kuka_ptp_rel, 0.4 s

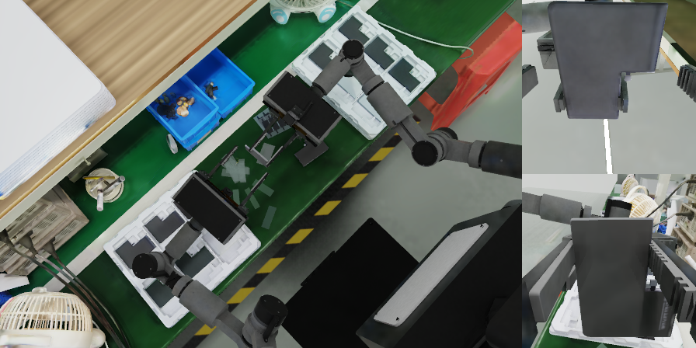R joints 144 -106 -58 -45 48 104 -95, 467 12 271, -7 99 -13, 99 8 7, 43. L joints -123 -110 62 -55 -74 99 -78, 479 42 235, 6 -96 27, 99 8 6, 87. Camera 268 208 1187, 18 -17 -97, -70 -72 0

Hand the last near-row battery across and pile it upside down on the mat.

R: GRIP(31.5)
L: PTP_REL {A1 0.48, A2 0.36, A3 -0.99, A4 -4.57, A5 -0.53, A6 2.38, A7 -3.91}
L: GRIP(86.3)
